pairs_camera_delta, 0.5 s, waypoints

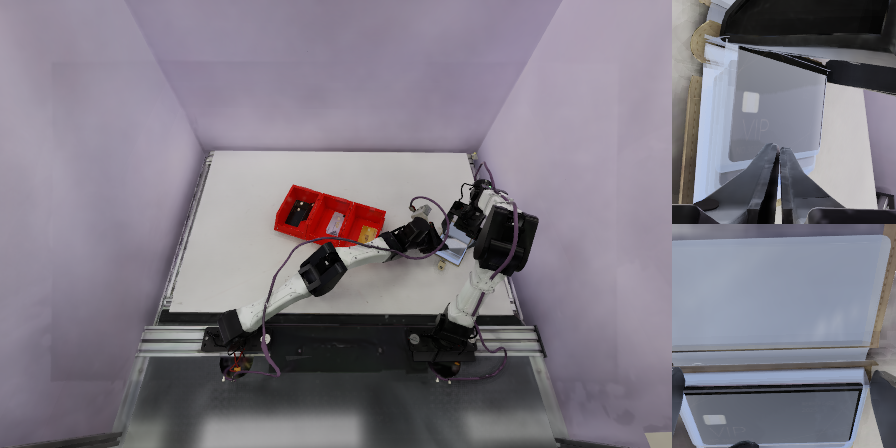R 435 47 1075, 10 40 91, 82 49 -30, 88. L 378 75 1052, 85 -10 51, 48 -24 -84, 0. Camera 969, 0 -52 -86

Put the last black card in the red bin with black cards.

R: position x=+6 y=+2 z=-9 rotation rx=+0.3 ry=+1.0 rz=+0.9 | L: position x=-9 y=+16 z=+23 rotation rx=-1.8 ry=-3.9 rz=+1.7
